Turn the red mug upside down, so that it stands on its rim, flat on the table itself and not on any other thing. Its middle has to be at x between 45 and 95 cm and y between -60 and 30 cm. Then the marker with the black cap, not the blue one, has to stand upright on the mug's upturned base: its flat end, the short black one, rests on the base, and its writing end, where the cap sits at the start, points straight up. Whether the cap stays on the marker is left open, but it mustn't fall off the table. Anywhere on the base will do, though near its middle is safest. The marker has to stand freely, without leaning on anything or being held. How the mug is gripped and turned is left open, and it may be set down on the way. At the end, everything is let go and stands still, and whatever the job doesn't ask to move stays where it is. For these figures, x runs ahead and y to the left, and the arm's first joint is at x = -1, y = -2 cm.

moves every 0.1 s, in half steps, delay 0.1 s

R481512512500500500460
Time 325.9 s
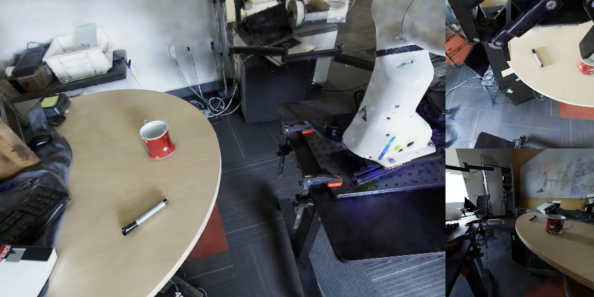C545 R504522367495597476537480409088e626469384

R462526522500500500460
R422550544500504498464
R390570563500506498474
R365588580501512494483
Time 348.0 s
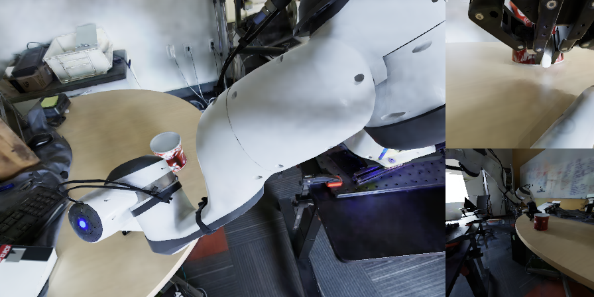C545 R444637365507562578400499510014e540531313

hold
hold
R504502498
R506502497
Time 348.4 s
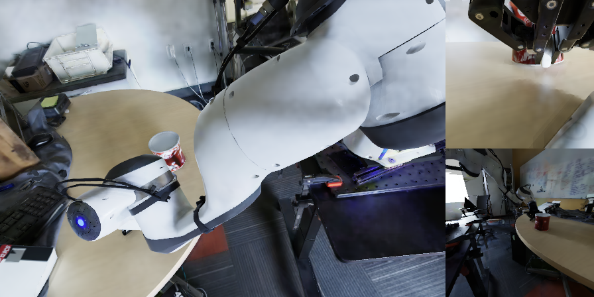C545 R443636365508562578400500509014e540531313

R506502495
R506502495
R506502497
R506502497
R506502497
R506502497
R506502497
R506502497
R506502497
R506502497
R506502497
R506502497498502500540
R504502498498502500540
R502500498498502502540
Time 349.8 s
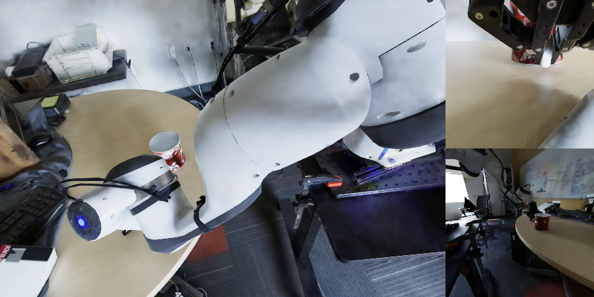C545 R444637365508563578400501510024e540531313

R498498498500500502538
R496498500500500502529
R494498501500500502520
R496498500500500502511
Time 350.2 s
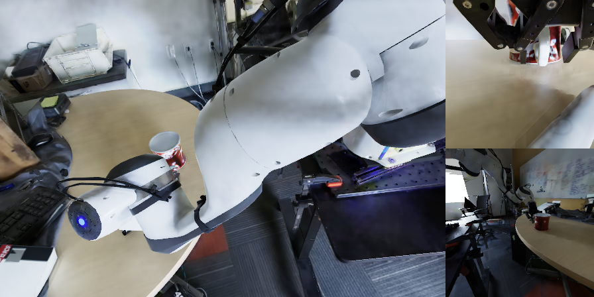C545 R444637365508563577401501510060e540530313

R496500500
R496500502
R496498502
R496498502
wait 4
R499488486
R497474470
R492442438498502502500
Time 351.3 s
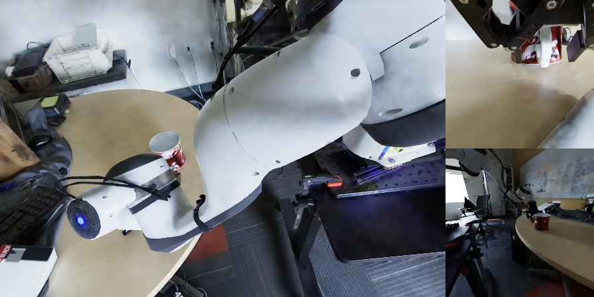C545 R443636364508563577400500509062e541529313

R491412412496504502500
R489382391481522514500
R488364381464540524500
R483368385449556529500
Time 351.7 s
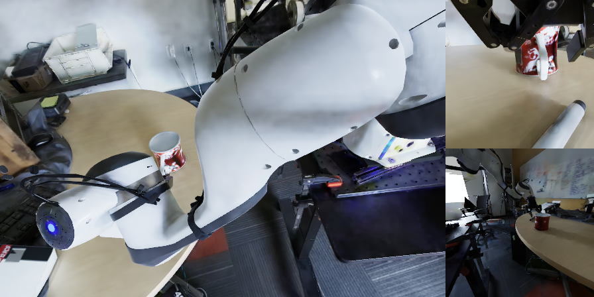C545 R441623350507569572401493516062e542523313

R480378395441568530500
R477420410438574524500
R476458420439578518500
R480508436449570511500
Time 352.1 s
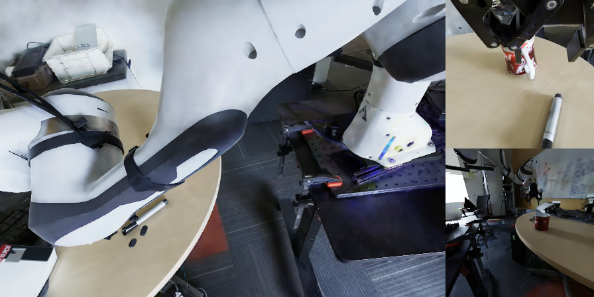C545 R436607336514589543415488551062e541512320

R487542445456562504500
R496560458472544499500
R503564468484530498500
R504554476494516497500
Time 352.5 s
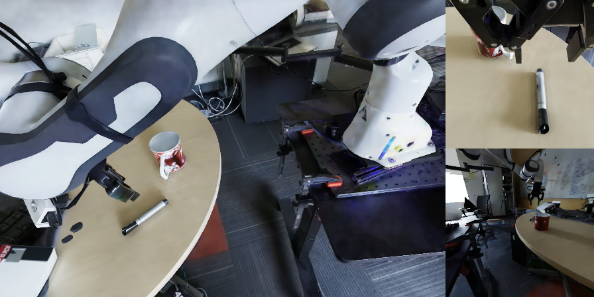C545 R435612331520596519432499573062e536510326

R500548482498508498500
R497538486
R493528491
R493520493
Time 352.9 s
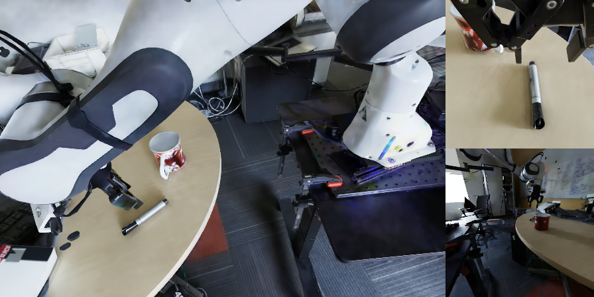C545 R436616330521596518434500575062e535512326

R493516493
R493516493
R493516495
R491516495
R494512497
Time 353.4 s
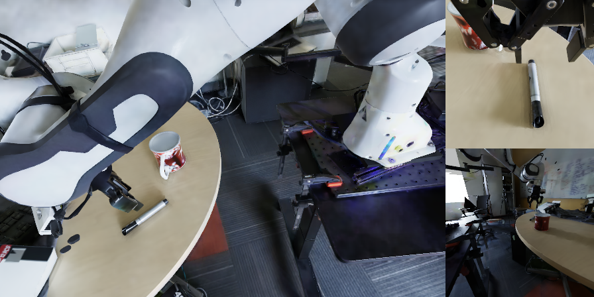C545 R436617329521596517435500576062e534512326

R496508498
hold
hold
R502496500
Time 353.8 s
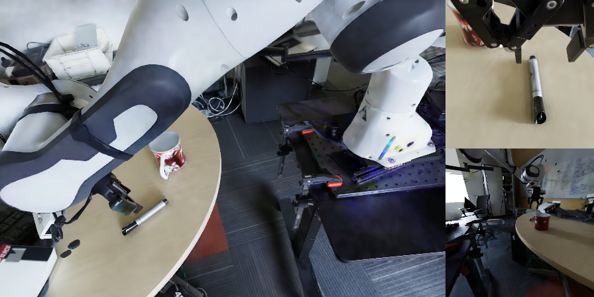C545 R435619329521596518435500576062e534514326

R502496500
R504496502
R504496502
R506496501
R506496501
R506496499
R504496500
R504496500
R502496500
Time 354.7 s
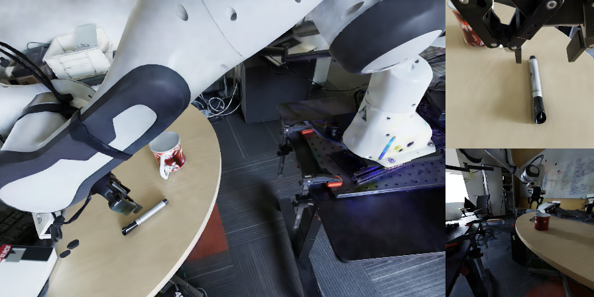C545 R435619329521596518435500576062e533514326

hold
hold
hold
hold
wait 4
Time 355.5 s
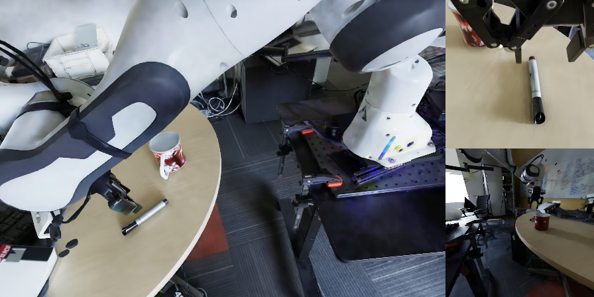C545 R435618328521596518435500576062e534514326

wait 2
R498526502502498500478
R494550503502498500478
R494578505500498500481
R493604509500498500491
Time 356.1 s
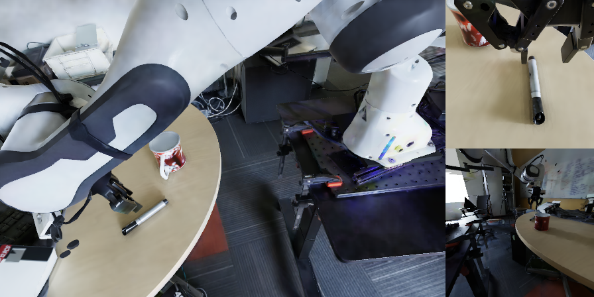C545 R436620329522596518435501576040e533515326

R491606511
R489598511
R487576507501496506500
R486558503501494506500
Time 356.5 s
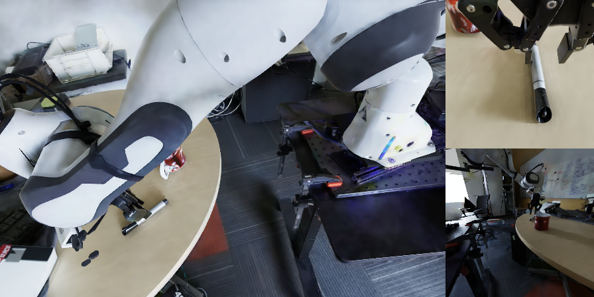C545 R437633330523596518436501576040e531520326

R486542501499494506500
R488534501498496504500
R488530501498496504500
R488528503498496504500
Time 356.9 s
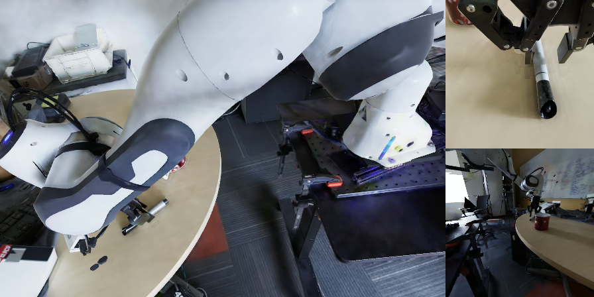C545 R437636331523596519435501576040e531522326

R488526501498496504500
R488524501498496504500
R488524501498496504500
R486522501498494504500
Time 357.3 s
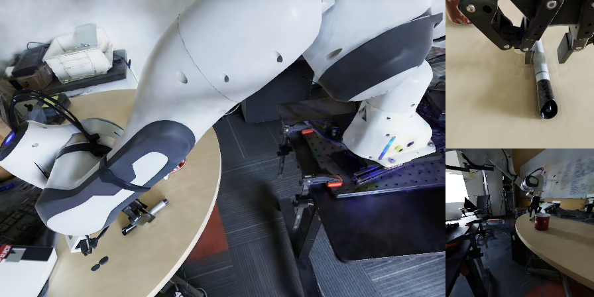C545 R437637331523596519435501576040e531523326

R486522501498494504500
R490520503
R492514503
R496508500
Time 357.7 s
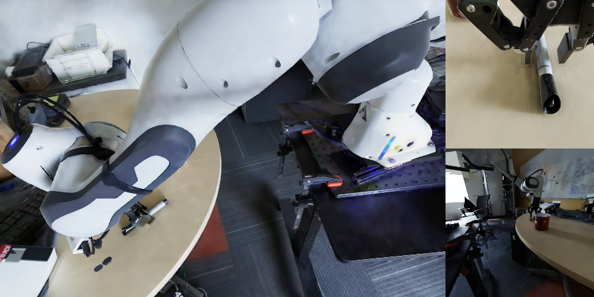C545 R436639331521596518434500575040e530524326

R496500498
R498496496
R498496496
hold
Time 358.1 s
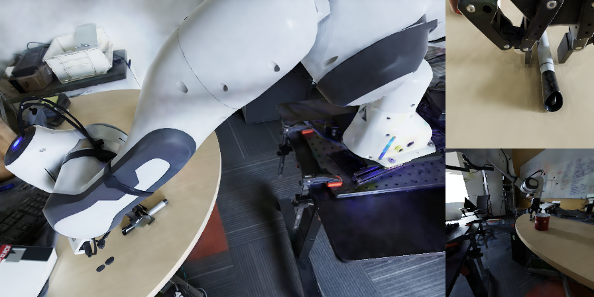C545 R436640331521596518433500575040e530524326

hold
hold
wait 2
R502500502500502500460
R502500500500502500460
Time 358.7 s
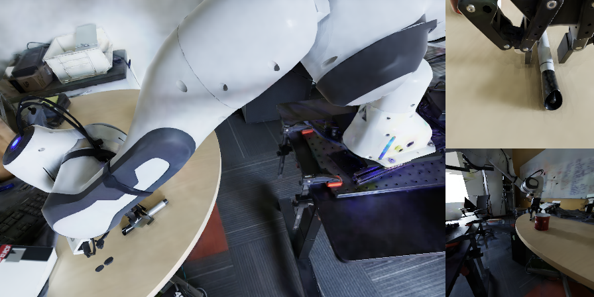C545 R435639331520596518433500575037e530524326

R502500500500502500464
R502500500500502500474
R502500500500502500483
R502500500500502500485
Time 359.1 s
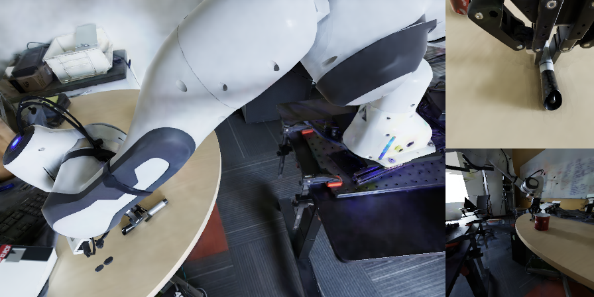C545 R435639331520596518433500575015e530524326

R502500500500502500485
R502500500500500500485
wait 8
R502480502
R502460502
R505414512496500502490
R508370523495498507490
R516338545478490522490
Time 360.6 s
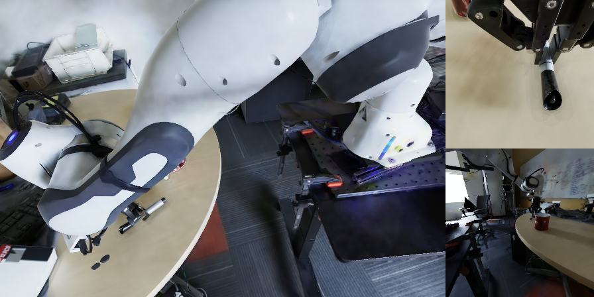C545 R434634332518597517434499575015e532519326

R524364540478488520490
R540360554465482530490
R551372571448476541490
R555370591435468555490
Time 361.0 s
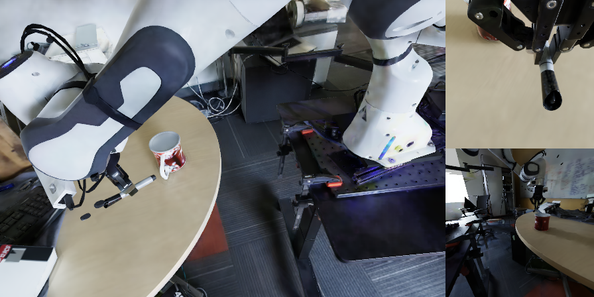C545 R431614339502600505429498570015e539500332

R566382602427468555490
R568410578442474542490
R561418568442474542490
R542436540457478534490
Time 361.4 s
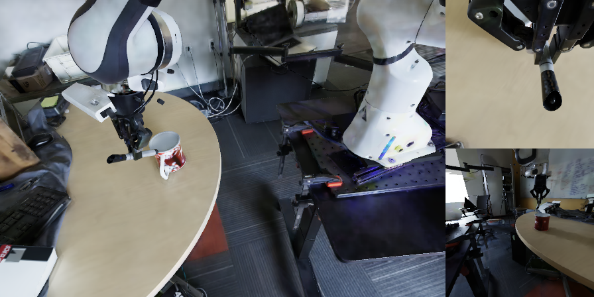C545 R437601354480594472421502562015e548481348

R533444551450476539490
R522458540463480532490
R522458560449476537490
R521462570436472542490
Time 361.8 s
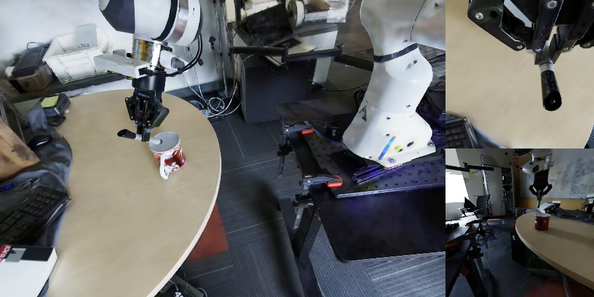C545 R441596361470581449416502553015e550475362

R520468582420470548490
R515484591420472546490
R507506590426474541490
R495534569449478529490
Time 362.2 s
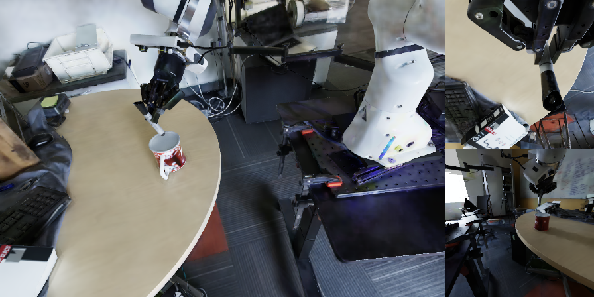C545 R446589373464543417409502541015e542480375

R489558549466482519490
R484562524485486510490e430584543
R483554508494488505490e452562527
R486536503498492502490
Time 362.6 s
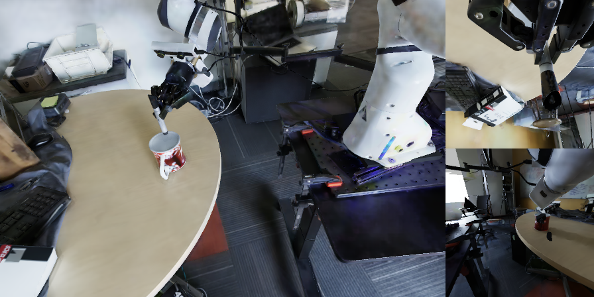C545 R446597379466528410407501536015e532491384

R488522505
R493514509
R497510510
R499508512
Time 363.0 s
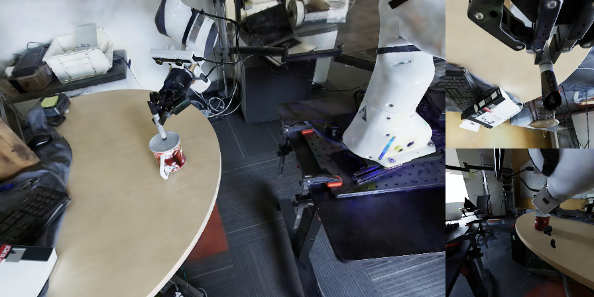C545 R445599379467528410406500535015e530494385

R499508510
R499508510
R499508510
R499508508
R501506506
R500504504
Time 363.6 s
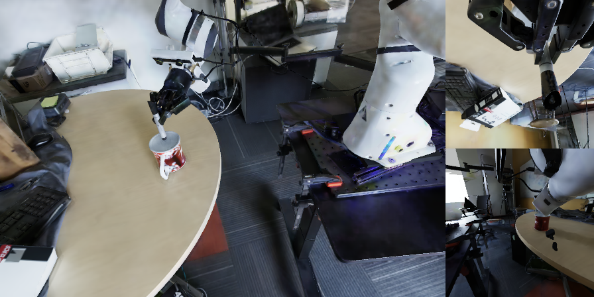C545 R445600380467527410406500534015e529495386

hold
hold
hold
hold
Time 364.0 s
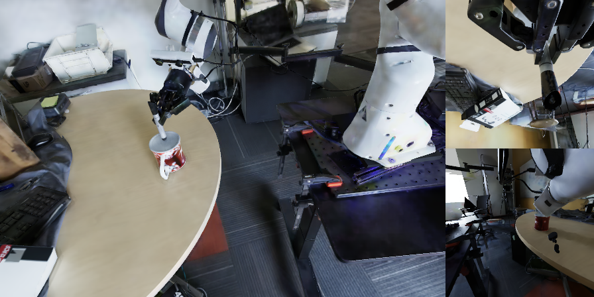C545 R445600380468527409406500534015e528496386

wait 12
R502500498
R502506498
R500512498
R500516498
R500520498
R500526498
R500528498
R500526498
R498522498
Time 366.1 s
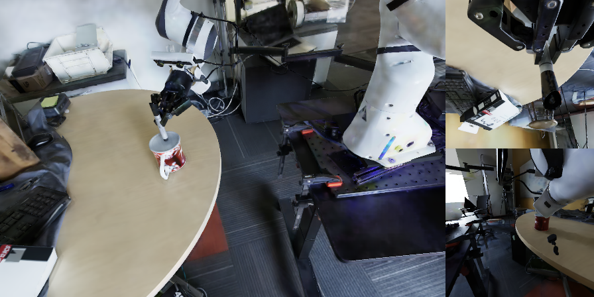C545 R445601380468527409406501533015e528496386

R496522498
R496522498
R496522498
R496522498
R496520498
R496520500
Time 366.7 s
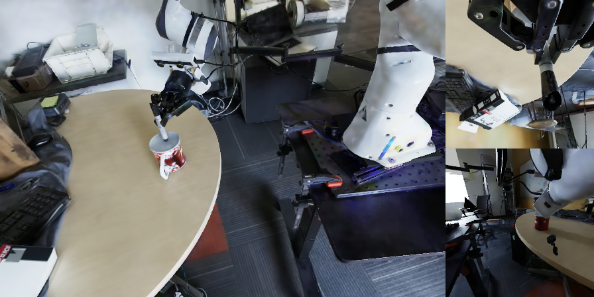C545 R445601380468527409406500533015e528496386

R496520500
R496518500
R496516500
R500500500
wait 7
R500500500500500500538
R500500500500500500538
R500500500500500500537
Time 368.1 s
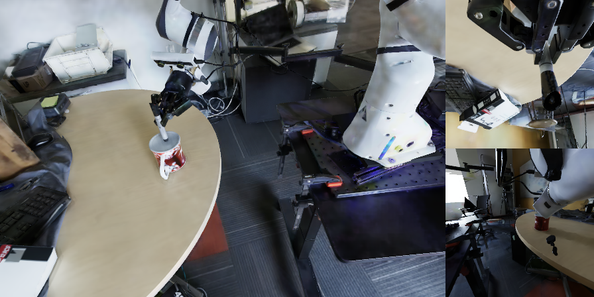C545 R446601380468527409406500533025e528496386

R498498500500500500528
R498496500500500502519
R496496500500500502509
R498496500
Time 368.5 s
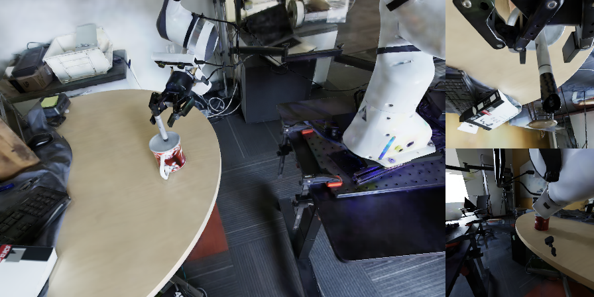C545 R446602380468527409406500533054e528496386

R496496500
R496496500
R498496500
R498496500
R496496500
R496496500
R498496500
hold
R506492518
R511486533
R522474562
R533464587
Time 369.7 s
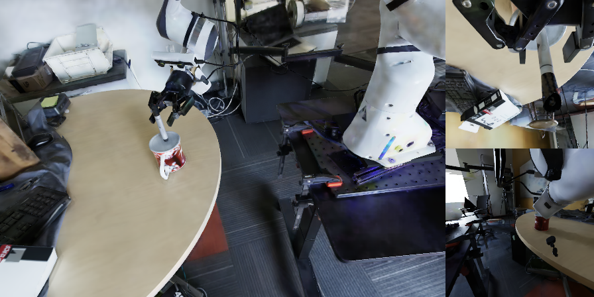C545 R445601383467528410406499534053e529496388

R539456589
R538454581
R534462557496496496500
R528470537496494496500
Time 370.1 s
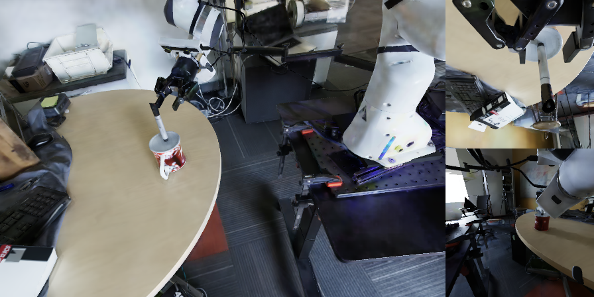C545 R449596396465528411407497536053e530495392

R522480518495494494500
R517486504495494494500
R516490500495494494500
R514492499495494494500
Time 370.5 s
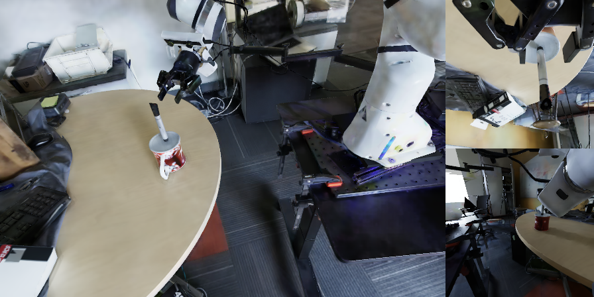C545 R450594398465527410407497536053e531495393

R514492499497494494500
R514492499497494494500
R512494501497496494500
R508496503
R504498502
